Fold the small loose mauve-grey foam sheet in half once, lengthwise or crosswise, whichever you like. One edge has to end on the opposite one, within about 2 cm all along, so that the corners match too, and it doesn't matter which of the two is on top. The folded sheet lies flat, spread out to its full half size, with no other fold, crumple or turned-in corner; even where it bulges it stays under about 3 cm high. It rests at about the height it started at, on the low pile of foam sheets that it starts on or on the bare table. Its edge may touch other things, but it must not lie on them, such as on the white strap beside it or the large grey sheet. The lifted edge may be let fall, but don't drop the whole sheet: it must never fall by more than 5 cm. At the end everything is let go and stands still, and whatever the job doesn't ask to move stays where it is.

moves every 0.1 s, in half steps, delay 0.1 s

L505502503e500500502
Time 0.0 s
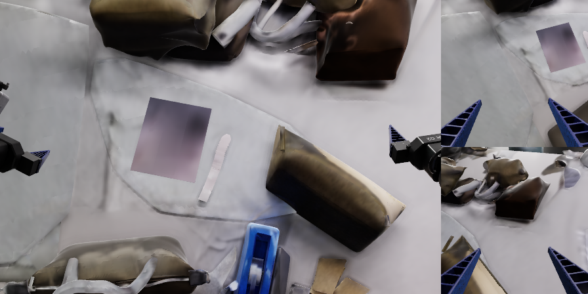C571 R593724341485558580599503516103e598702226 L409728334527583549589497455103e394691242

L520508509497500496500e504500510
L539514518495500495500e507498519
L557522525495498493500e512498526
L571528529493498491500e516498534
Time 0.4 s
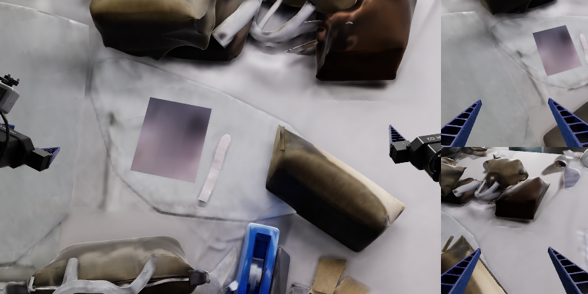C571 R593724341485558580599503516103e598702226 L415730337529583547589494456103e395690245

L584534531491500491500e521496541
L594536532491498491500e523492545
L596540529489496494500e526490547
L593544526487496496500e528486550
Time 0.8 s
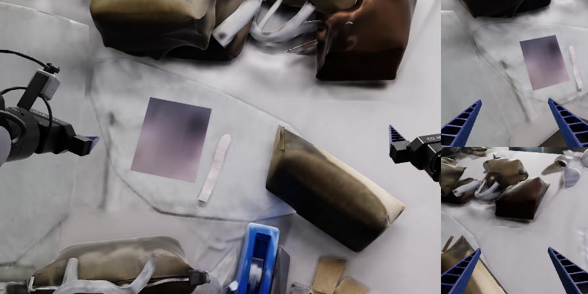C571 R593724341485558580599503516103e598702226 L432737344533584542590485459103e399689254

L589544522489496498500e530482550
L580544520490494502500e530480548
L568542518491492506500e532478548
L554540520493492507500e532476546
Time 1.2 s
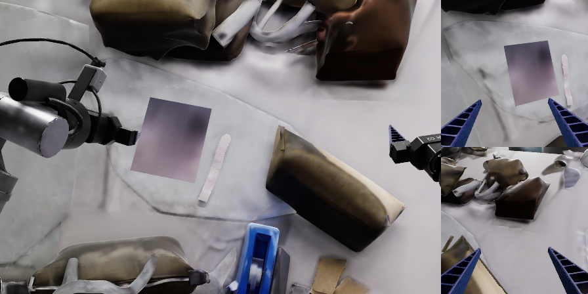C571 R593724341485558580599503516103e598702226 L450746349532587538592481465103e405685264

L540538520495492509500e531474542
L525532520498490511500e528472536
L515526520500490510500e525474532
L505522519500490510500e522476527
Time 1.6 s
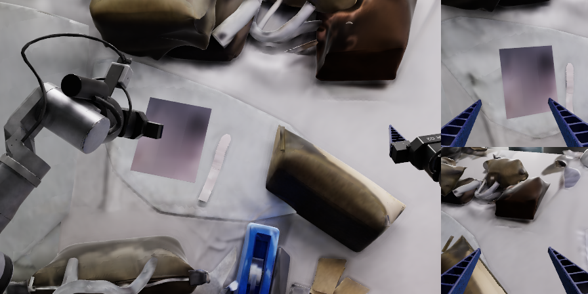C571 R593724341485558580599503516103e598702226 L457753353524590537595486472103e411680272

L497516521502490510500e520478523
L495510519503492508500e515482518
L494506513503496506500e510486513
L495504509e507492507
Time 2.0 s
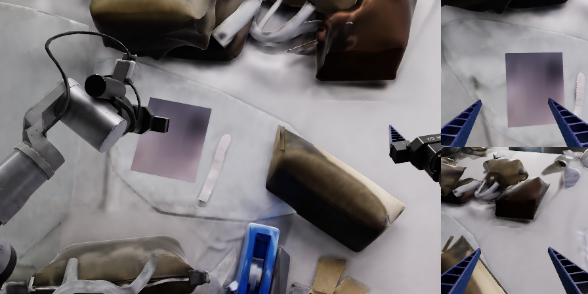C571 R593724341485558580599503516103e598702226 L457756357516590540597492478103e415676276

L495502505e505496503
hold
hold
hold
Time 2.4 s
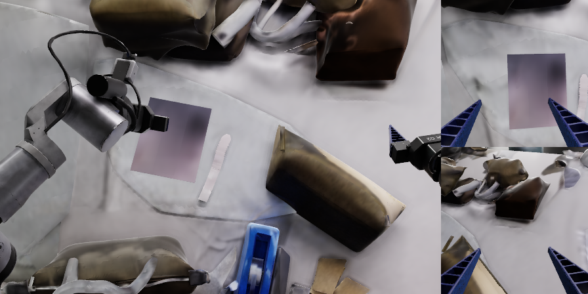C571 R593724341485558580599503516103e598702226 L457757357515590540597493479103e415675277

hold
L498508500500498502460
L498518500501498504460
L502536498501500506460
L500550498501500506460
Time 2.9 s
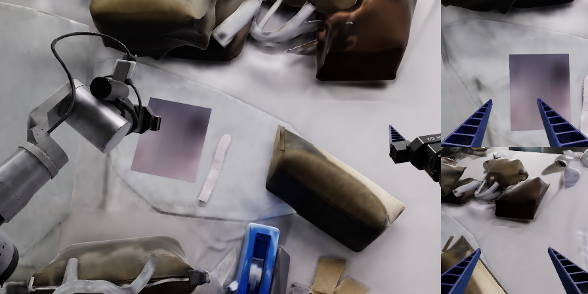C571 R593724341485558580599503516103e598702226 L456759358513590541598495479064e416676277

L495560497499498506472
L493562497501498506488
L497556496501500506500
L497552494
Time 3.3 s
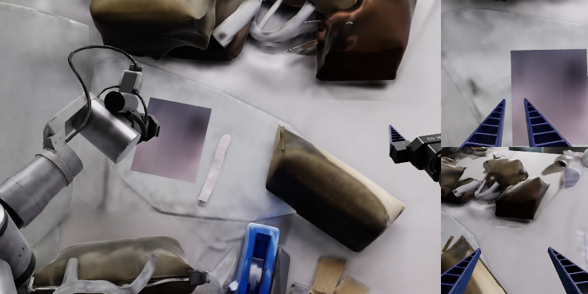C571 R593724341485558580599503516103e598702226 L456770358509590542598499480030e421681277

L500534498
L495522497
L500512498
L502510498
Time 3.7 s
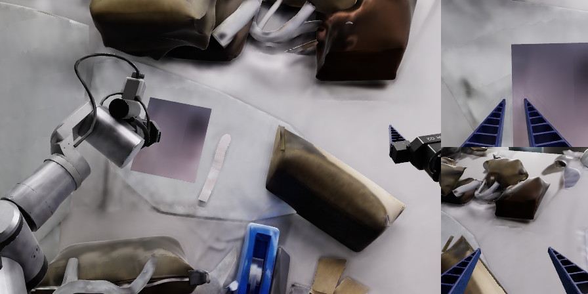C571 R593724341485558580599503516103e598702226 L455776358508590542598500480030e425684277

L502506498500500500470
L502504498500500500470
L502502498500500500485
L502502498500500500493
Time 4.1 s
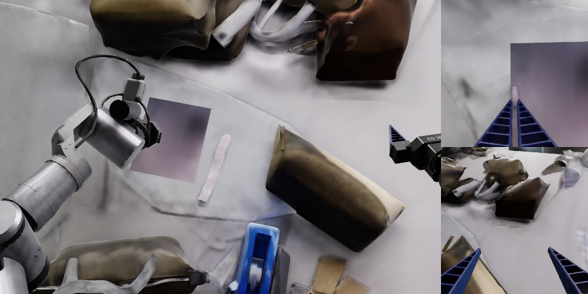C571 R593724341485558580599503516103e598702226 L455777358508590542598500480008e425684277

L502502498498500500493
L500502498498500500493
hold
hold
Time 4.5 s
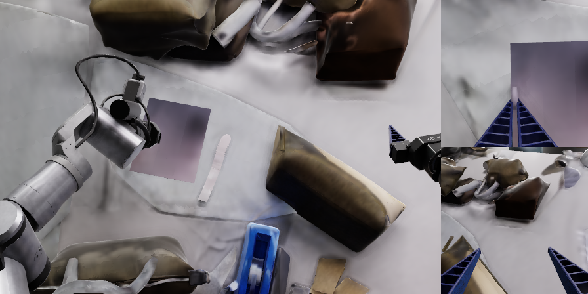C571 R593724341485558580599503516103e598702226 L455777357508591541598501480008e425684277

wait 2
L502488500
L502478500
L508458501
L516444499
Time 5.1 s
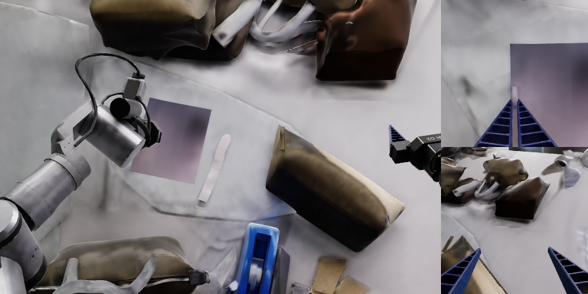C571 R593724341485558580599503516103e598702226 L456774357508591541598500480008e424683277

L538434498
L552434494
L569448489
L579460486
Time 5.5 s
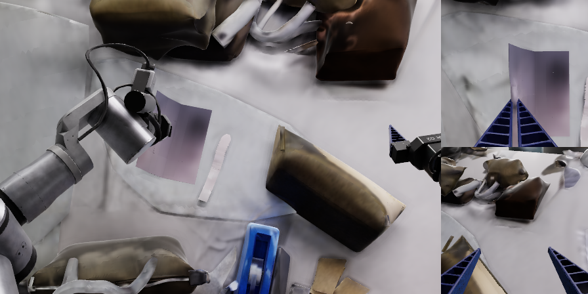C571 R593724341485558580599503516103e598702226 L464762356508591541598500481008e423678279

L588490482
L588510482
L570536483
L557548487
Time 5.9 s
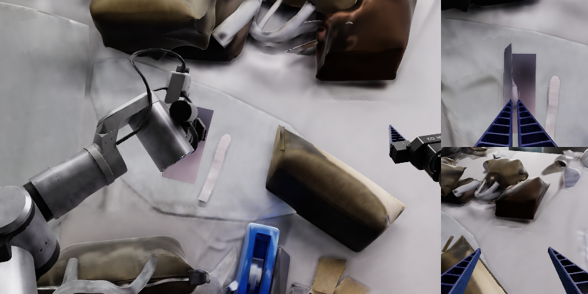C571 R593724341485558580599503516103e598702226 L482761352508591541598500480008e431679281

L535554492
L523554494
L508546497
L504538497
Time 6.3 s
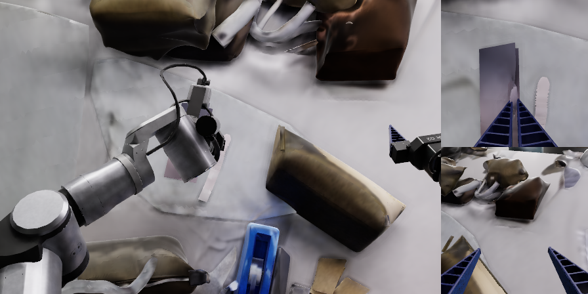C571 R593724341485558580599503516103e598702226 L490771351508591541598500480008e441684281

L498524500
L496516499
L496508501
L498504498
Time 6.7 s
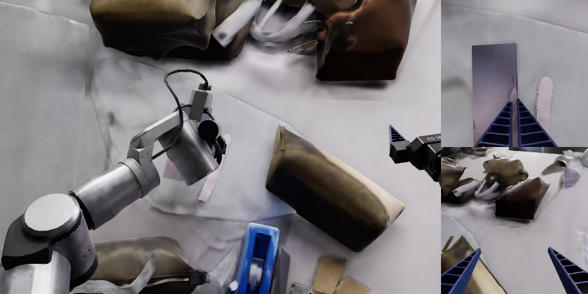C571 R593724341485558580599503516103e598702226 L490775351508591541598500480008e443686280

hold
hold
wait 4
L500500500502500500520
L500500500500500500520
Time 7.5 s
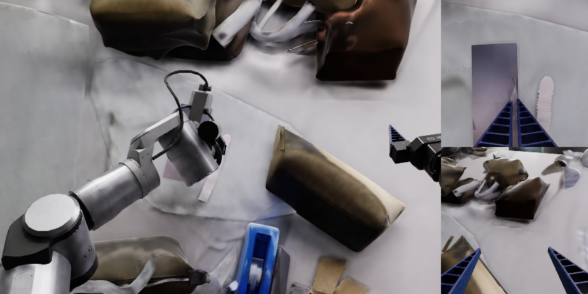C571 R593724341485558580599503516103e598702226 L490776350508591542598500480010e443686280

L500500500500500500514
hold
hold
hold
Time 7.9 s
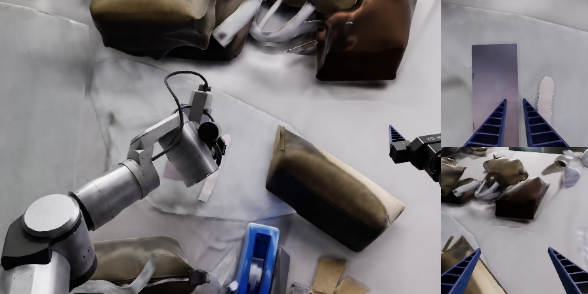C571 R593724341485558580599503516103e598702226 L490776350508591542598500480026e443686280

hold
L498488498500500500536
L493476495500500500536
L486450488500500500522
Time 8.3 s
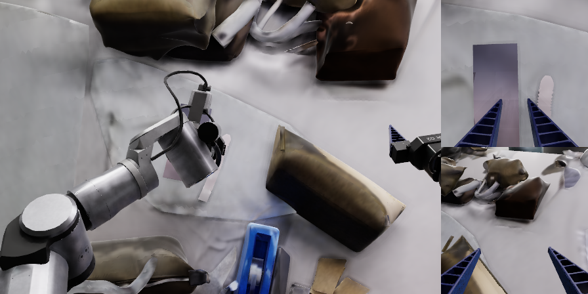C571 R593724341485558580599503516103e598702226 L489774350508591542598501480049e441685280

L481430483
L481420483
L483418480
L488436486
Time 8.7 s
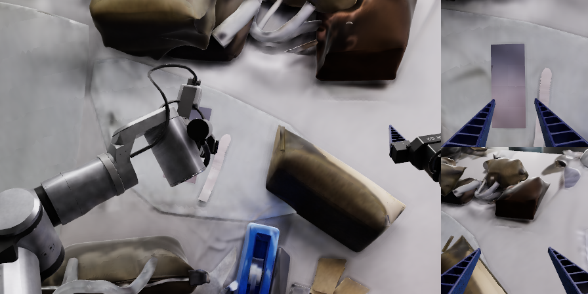C571 R593724341485558580599503516103e598702226 L484760346507591541598501481062e431680281

L494456491
L499480494
L500492500
hold
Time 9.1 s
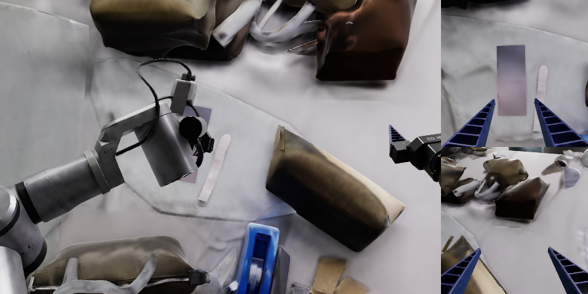C571 R593724341485558580599503516103e598702226 L483753345508591542598501480062e426676281

hold
hold
hold
hold
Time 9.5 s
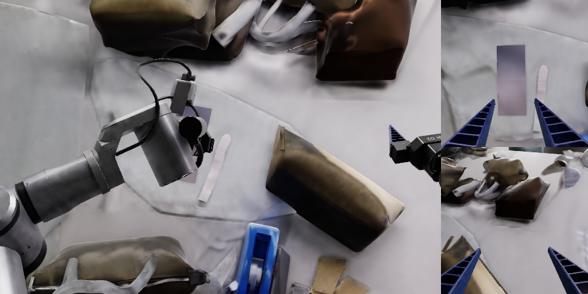C571 R593724341485558580599503516103e598702226 L483753345508591542598501480062e426676281

hold
hold
hold
hold
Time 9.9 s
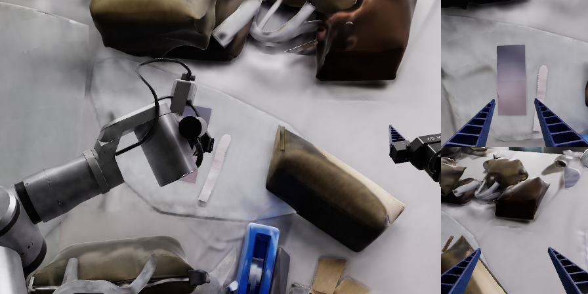C571 R593724341485558580599503516103e598702226 L483753345508591542598501480062e426676281

hold
hold
hold
hold
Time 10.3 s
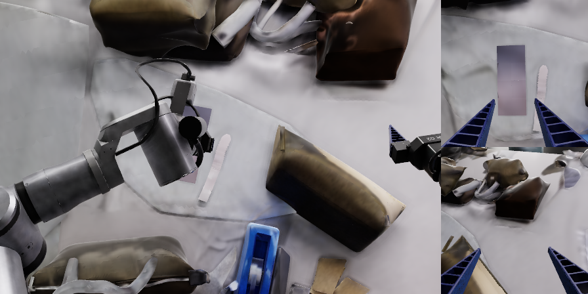C571 R593724341485558580599503516103e598702226 L483753345508591542598501480062e426676281

hold
hold
hold
hold
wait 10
done
